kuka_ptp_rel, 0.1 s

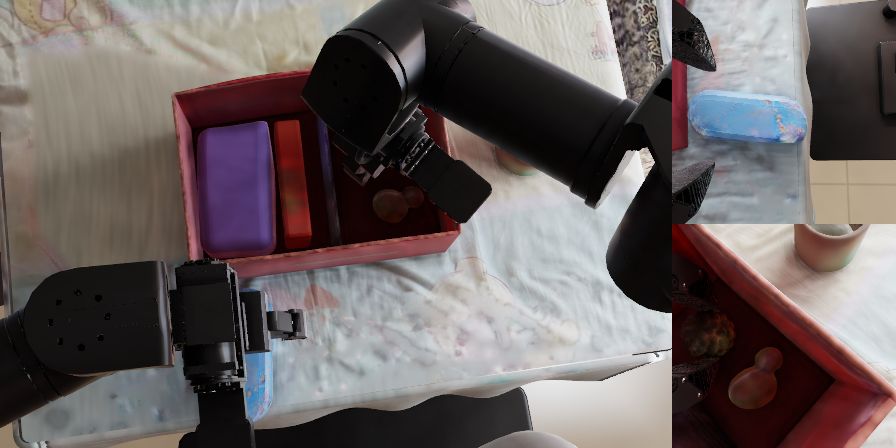R joints -69 -7 81 -54 85 -77 41, 473 -74 29, 13 -13 -98, -64 74 -19, 47. L joints -48 49 -79 -118 -43 -22 -82, 278 116 62, 0 0 -100, 5 100 0, 86. Camera 200 24 1014, 19 -3 -98, -14 -99 0

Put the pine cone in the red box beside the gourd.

R: PTP_REL {A1 -1.22, A2 -0.07, A3 3.02, A4 0.04, A5 -2.40, A6 1.65, A7 -0.28}
R: GRIP(32.1)
L: GRIP(86.6)
